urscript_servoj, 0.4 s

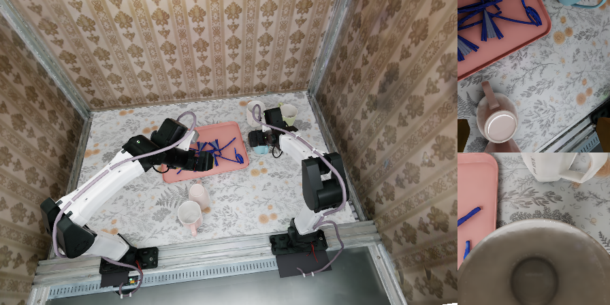R joints 7 92 61 -22 -2 4, 407 -234 106, 57 12 -81, 12 -99 -6, 81. L joints -47 84 83 -56 10 -29, 241 28 230, 24 -49 -83, -36 -85 40, 93. Camera -192 -49 961, 54 -4 -84, -10 -100 -2
servoj([0.1199, 1.6112, 1.0610, -0.3864, -0.0343, 0.0717]) # right
rq_move(33) # right
servoj([-0.8268, 1.4698, 1.4460, -0.9841, 0.1793, -0.5116]) # left
rq_move(0) # left

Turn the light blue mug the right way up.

servoj([0.1065, 1.6331, 0.9565, -0.1839, -0.0007, 0.0138]) # right
rq_move(145) # right
servoj([-0.9218, 1.6225, 1.5373, -1.2441, 0.0526, -0.4733]) # left
rq_move(1) # left
